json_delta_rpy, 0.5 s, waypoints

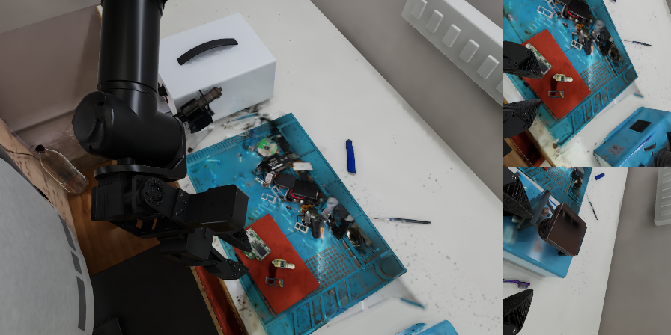R 372 -434 190, 73 35 -59, 40 -91 -4, 92. L 283 -42 108, 47 -33 -82, -57 -82 0, 27. Camera 219 -189 710, 23 43 -87, 89 -46 0

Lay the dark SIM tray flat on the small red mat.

{"done": true}
